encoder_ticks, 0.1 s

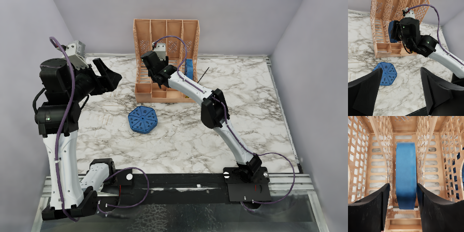R joints 46 147 138 -29 39 26, 517 89 128, 87 0 -50, -1 -100 0, 46. L joints 2 52 86 -52 25 -20, 235 240 413, 88 -36 -30, -21 -87 44, 70. Camera -217 57 967, 48 -4 -88, -3 -100 3
2568,3720,3622,1714,2489,2343,46,2075,2636,3023,1454,2329,1820,70

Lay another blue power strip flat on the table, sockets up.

2564,3741,3621,1720,2485,2342,0,2075,2636,3023,1454,2329,1820,70
